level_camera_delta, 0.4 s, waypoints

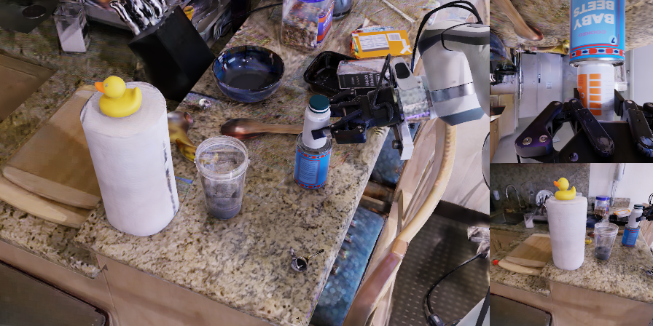R 141 826 882, -94 33 0, 0 0 -100, 48. Camera 983, 0 73 69, 100 0 0

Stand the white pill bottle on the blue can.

R501501499500500500522
